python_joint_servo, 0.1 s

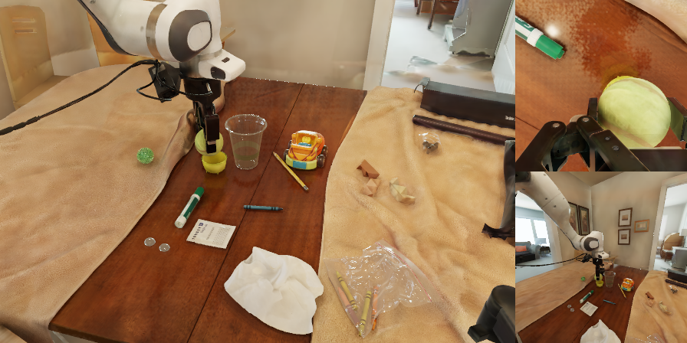R joints 14 32 -8 -107 5 138 45, 633 81 79, -1 -1 -100, 65 76 -1, 64. Camera -34 -444 595, 70 41 -58, 51 -86 0
arm.servo_j([0.251, 0.565, -0.131, -1.863, 0.079, 2.408, 0.793])
arm.gripper.move(0.064)

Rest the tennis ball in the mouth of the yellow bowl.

arm.servo_j([0.235, 0.607, -0.124, -1.838, 0.093, 2.439, 0.771])
arm.gripper.move(0.025)
